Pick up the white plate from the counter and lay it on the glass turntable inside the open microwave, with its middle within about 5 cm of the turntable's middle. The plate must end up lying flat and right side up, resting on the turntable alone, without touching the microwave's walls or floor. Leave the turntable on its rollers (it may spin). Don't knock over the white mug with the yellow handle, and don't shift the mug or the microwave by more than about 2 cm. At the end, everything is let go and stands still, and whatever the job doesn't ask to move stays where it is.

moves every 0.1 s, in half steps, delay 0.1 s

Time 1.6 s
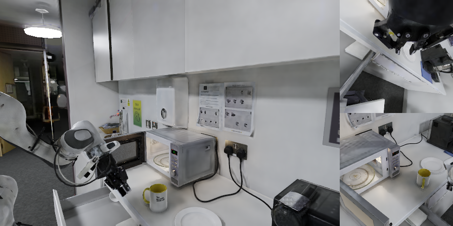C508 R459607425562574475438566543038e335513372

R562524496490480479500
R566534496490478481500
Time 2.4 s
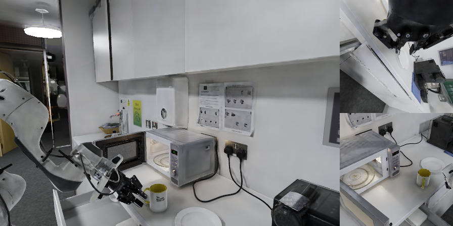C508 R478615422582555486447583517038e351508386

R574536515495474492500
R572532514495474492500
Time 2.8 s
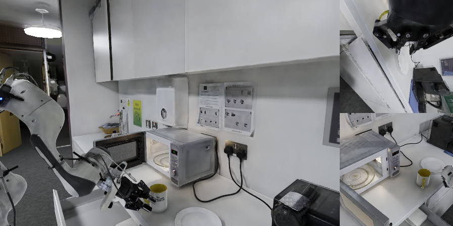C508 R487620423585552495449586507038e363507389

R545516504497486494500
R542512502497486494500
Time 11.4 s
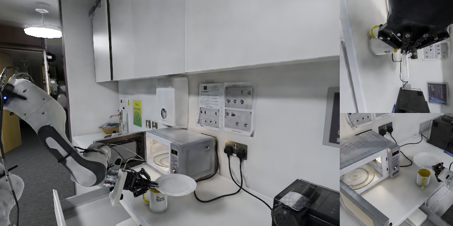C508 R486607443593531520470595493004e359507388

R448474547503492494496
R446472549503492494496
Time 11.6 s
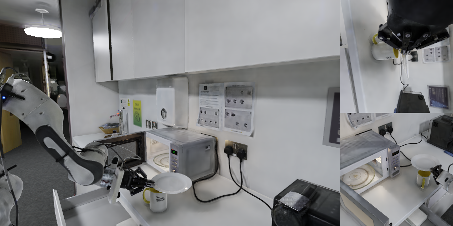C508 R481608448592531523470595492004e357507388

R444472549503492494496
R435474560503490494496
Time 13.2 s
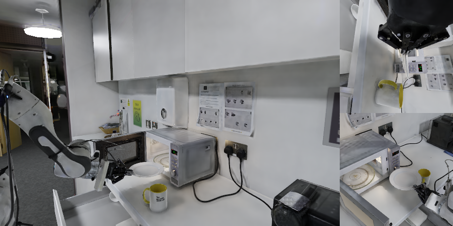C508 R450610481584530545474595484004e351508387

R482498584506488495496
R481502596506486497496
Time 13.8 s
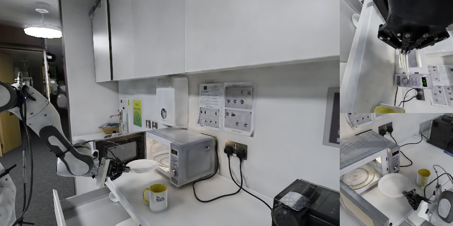C508 R444613497579530553476595483004e359508394

R497504579504488498496
R498498570504490496496
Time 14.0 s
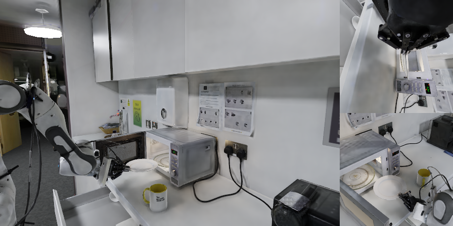C508 R443615502578531555476595482004e363508397

R498494566506490495496
R498492562506490495496
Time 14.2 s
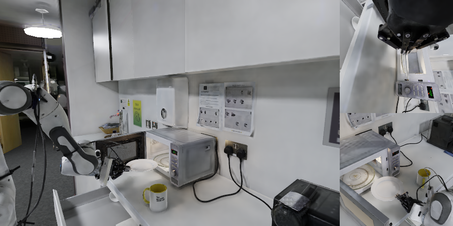C508 R443616505577531556476595481004e365508399

R497492555506490495496
R498490548506492495496
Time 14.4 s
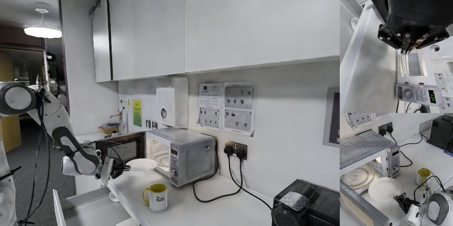C508 R442616508576531558476595481004e367509401

R500490544506494495496
R500488542506494495496
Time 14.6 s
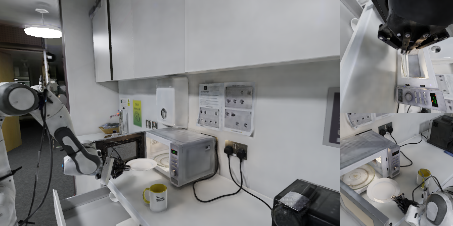C508 R442617510575531559476595481004e368509402

R500488542506494495496
R500486540506494495496
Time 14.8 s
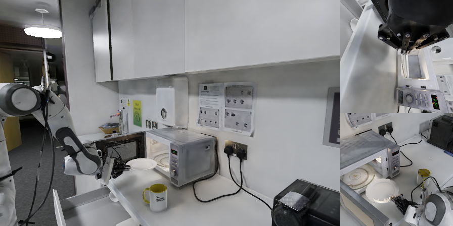C508 R442617511575531559476595480004e369509403

R501486534506494495496
R503484530506494495496
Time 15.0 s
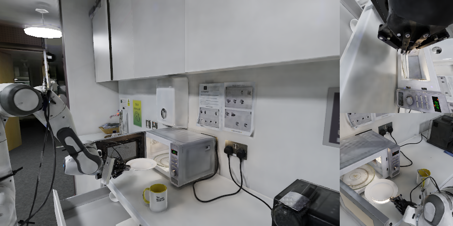C508 R441618512574531560476595480004e369509403

R504482524505496493496
R504482522506496495496
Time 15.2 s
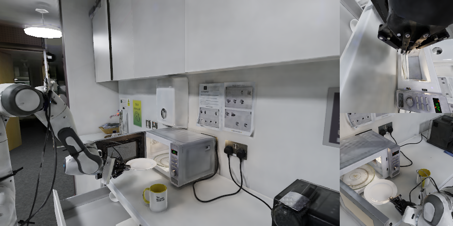C508 R441618513574531560476595480004e370509404

R504482522506496495496
R504482522506496495496
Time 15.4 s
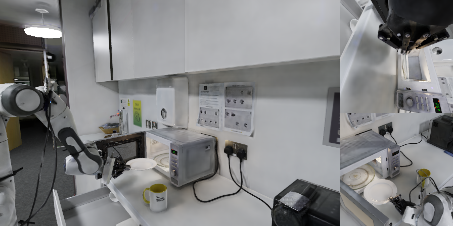C508 R441617513574530560477595480004e370510404

R504484518506498495496
R503490512
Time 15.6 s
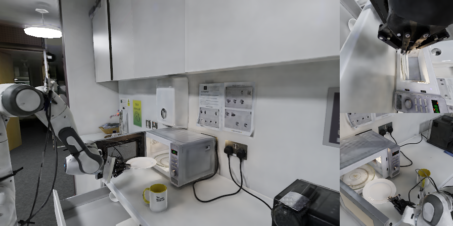C508 R442616515574529561479596481004e370510404

R502498504
hold
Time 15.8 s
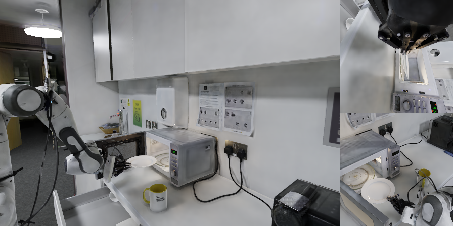C508 R441615516574528562480596481004e370510404

R504502496
hold
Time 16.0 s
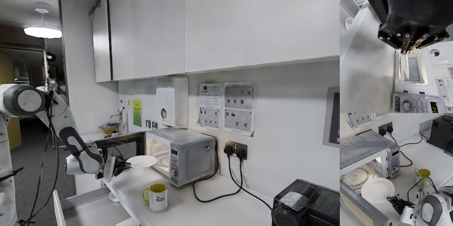C508 R442615516574528562479596482004e370510404

hold
hold
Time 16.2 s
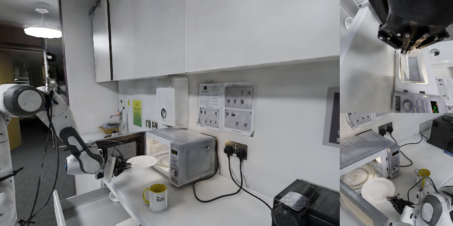C508 R442616516574528562479596482004e371510404

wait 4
R515498513
R533498527
R553500547
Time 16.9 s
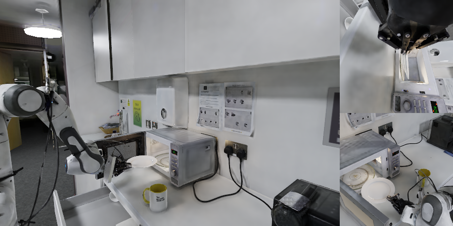C508 R443615516574527562479596483004e371510405

R570506562
R577512569
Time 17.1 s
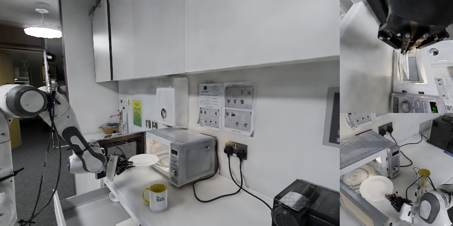C508 R448613521574525562480597485004e375511407

R581518573494500503496
R583520575492500503496
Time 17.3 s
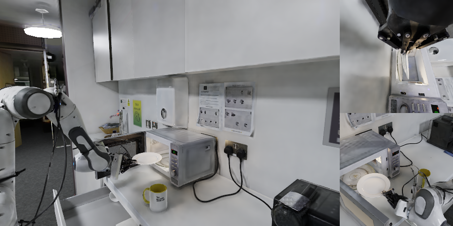C508 R452613524574525562480597485004e378513410

R581520573492498503496
R581518575492498505496
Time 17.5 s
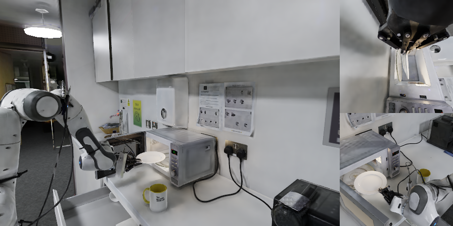C508 R458613529575525562480597485004e383515413

R581518575492498505496
R581516575492498505496
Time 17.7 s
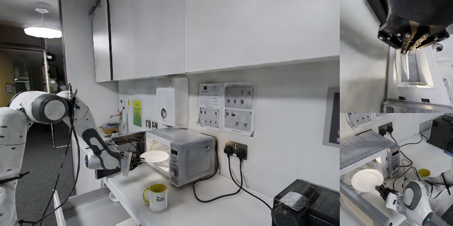C508 R463614534575525561480597485004e387517416

R581518575492496505496
R581522575491496507496
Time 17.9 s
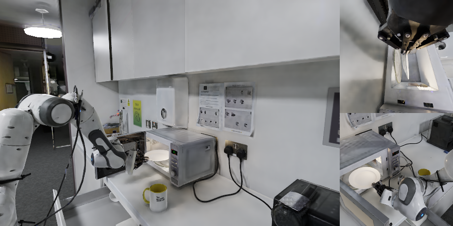C508 R469614539575525561480597485004e391520419

R575522570491496507496
R574526568489498509496
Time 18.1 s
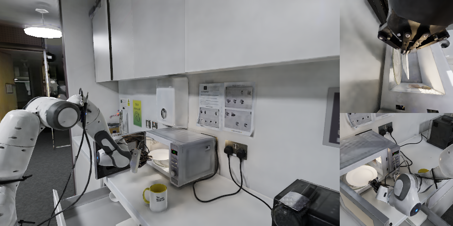C508 R474614543574526561479596484004e395524422

R570530562489498511496
R563530556489498513496
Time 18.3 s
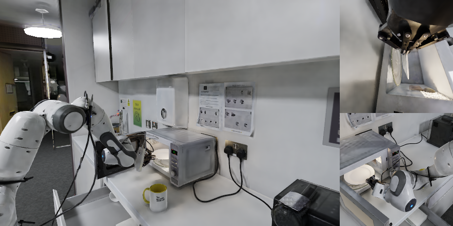C508 R479615547574528561479596482004e399527424

R544526542491498511496
R537524537491498511496
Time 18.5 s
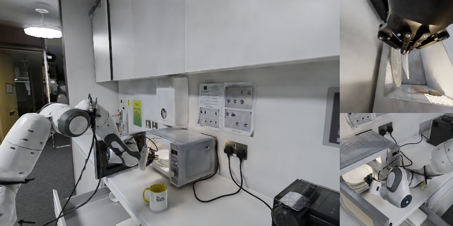C508 R482616550573530561477595481004e401530426

R531522531489500513496
R531518527489500513496
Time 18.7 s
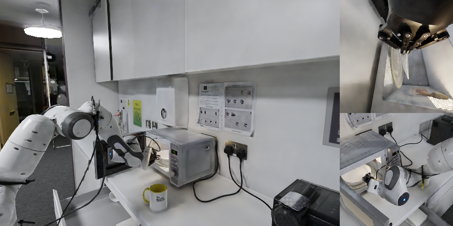C508 R484618552573532560475595479004e403533428

R528516526489498513496
R524514524491498511496
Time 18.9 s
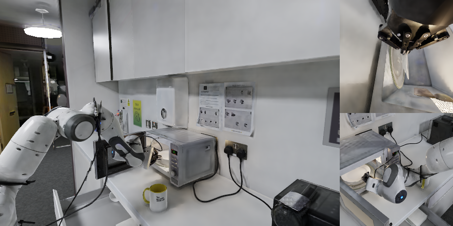C508 R486618554573535559473594478004e405535429

R520514522493498511496
R516514523491498513496
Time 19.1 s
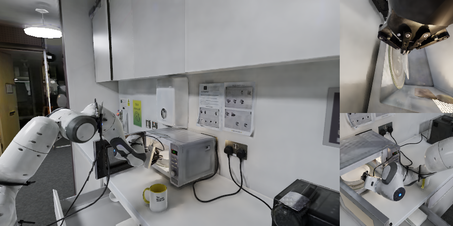C508 R488619555572537559472593476004e406536429

R514516523488498517496
R514514523486496519496
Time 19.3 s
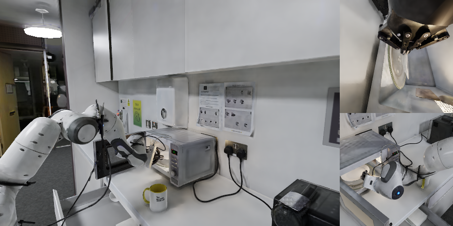C508 R489620555571540557469592474004e407537430

R510510519489496515496
R506506518495494509496
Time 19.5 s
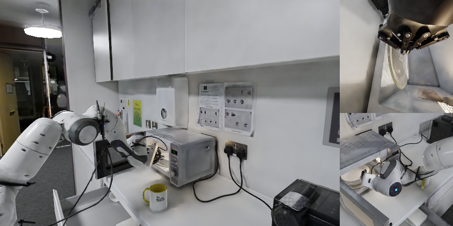C508 R490620556570545556466589472004e407538430

R501506514497494506496
R499506512498496504496
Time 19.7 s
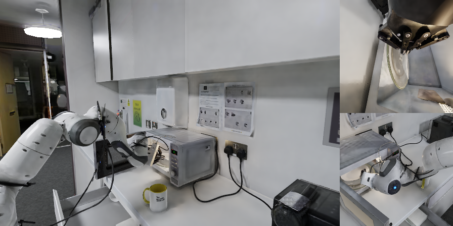C508 R491620556570545556465589471004e408539431

R497506510498496504496
R497506510499496506496
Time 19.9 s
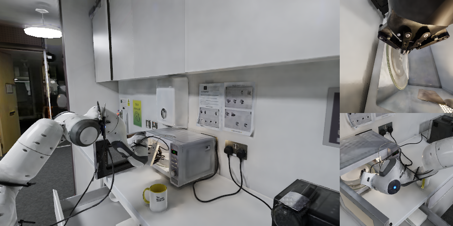C508 R491620557570545556466589471004e408539431

R499506508498496504496
R500500500500500500496
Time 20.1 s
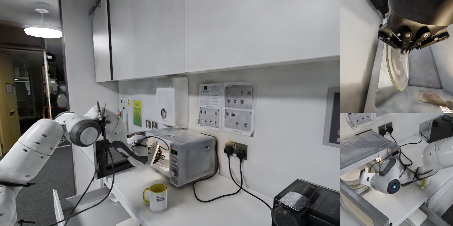C508 R490620557568546556465589470004e408540431

R500500500
hold
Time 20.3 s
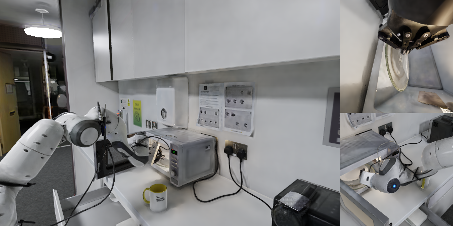C508 R491620558568546557465589470004e408540431

hold
hold
R500504498500500500535
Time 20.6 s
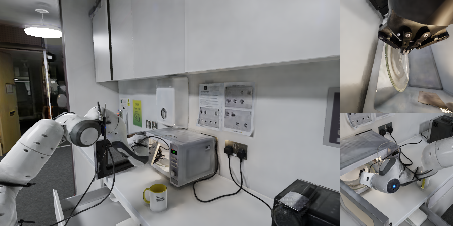C508 R490620558568546557465589470004e408540431

R500506498500500500535
R500506498500500500533
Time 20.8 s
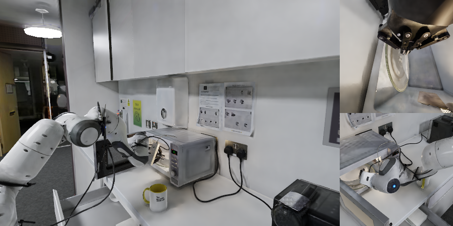C508 R490620558568546557465589470016e408540431

R500506498500500500524
R495506492500500500515
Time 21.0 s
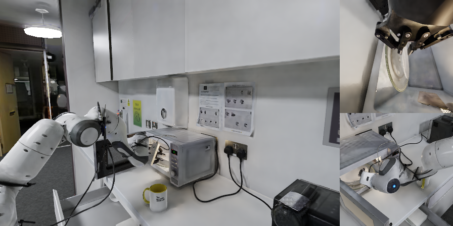C508 R490620558568546557465589470033e408540431

R489504487500500500506
R476500478
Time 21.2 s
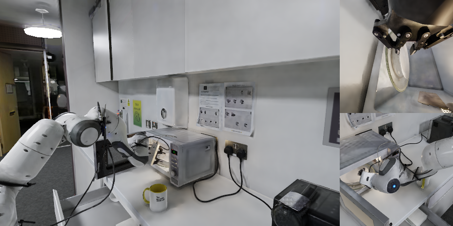C508 R490620558568546557465589470040e408540431

R465496467
R445480449
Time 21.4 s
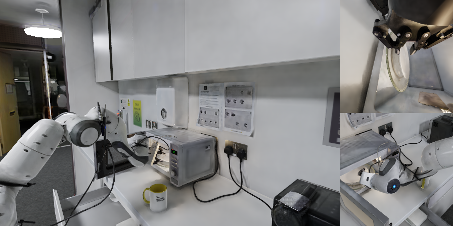C508 R489621558568546557465589470040e408540431

R430458432
R414432417
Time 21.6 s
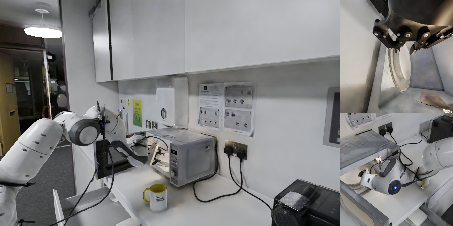C508 R487620556567547557465588470040e406537430

R405416406
R398412397
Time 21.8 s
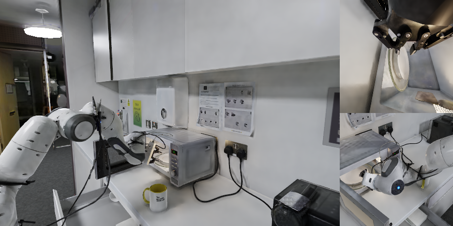C508 R482614553567546558465589470040e402531426

R395414389
R419444407
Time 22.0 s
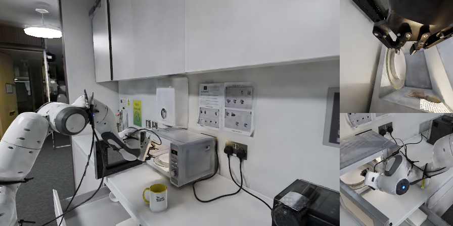C508 R476606548567545559466589470040e396524422

R443474425498506502500
R463500445498506502500
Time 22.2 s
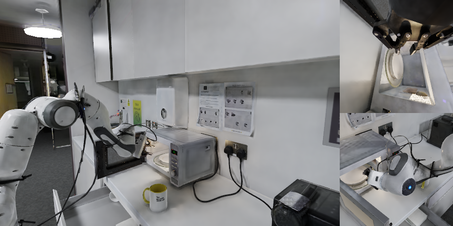C508 R471601544568544559467590470040e392520418

R476514460498506504500
R485518469498506504500
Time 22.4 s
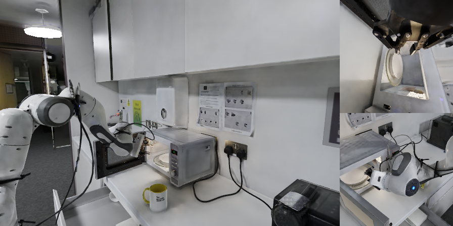C508 R470601542568545558467589470040e390519416

R489514473
R492506477
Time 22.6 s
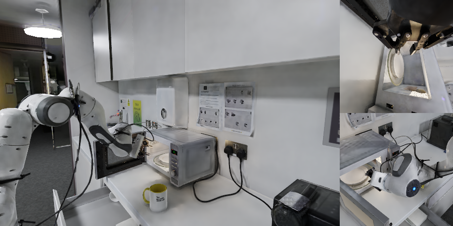C508 R469603541568546557465589470040e390518416

R494500482
R497494490
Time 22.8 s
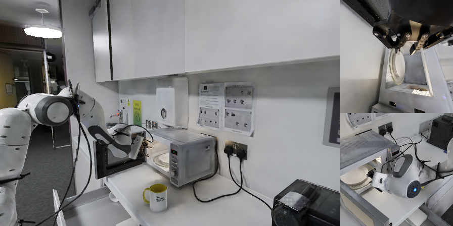C508 R469604539568547556464589470040e389518415

R498494496
hold
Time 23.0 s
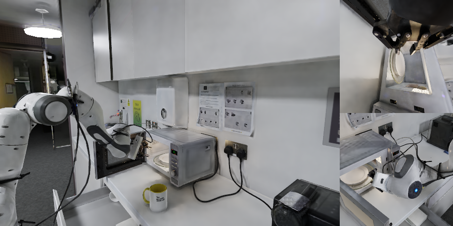C508 R468603539569546556464589470040e388517415

hold
R502502504
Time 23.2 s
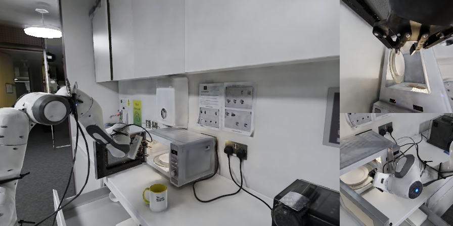C508 R468603538569546556465589471040e388517414

R502504504
R502504504
R500504504
R501504506
R501504506
R502504504
R502504504
R502502504
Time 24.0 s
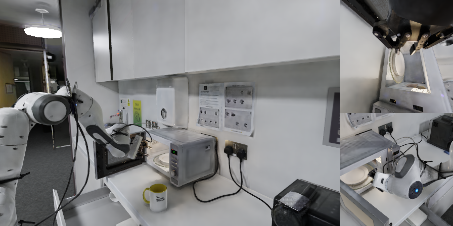C508 R468603538569546556464589471040e388517414

R502502504
R502500504
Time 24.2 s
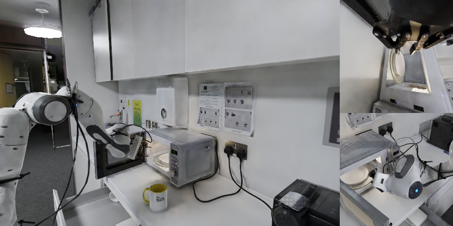C508 R468603538569546556464589470040e388517415

R502498504
R502498504
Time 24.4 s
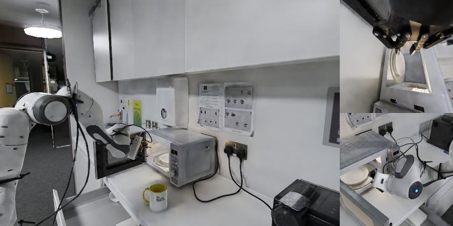C508 R468603538569546556464589470040e388517415

R503496506
R502498504
hold
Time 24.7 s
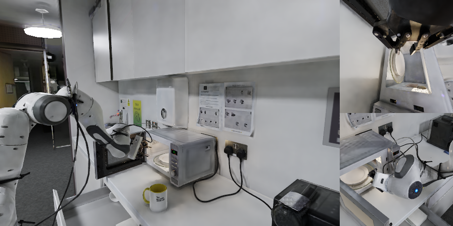C508 R469603539569546556464589471040e388517415

hold
hold
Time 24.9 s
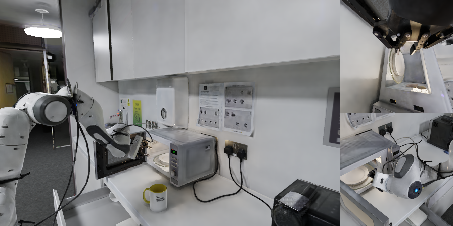C508 R469603539569546556464589471040e388517415

hold
hold
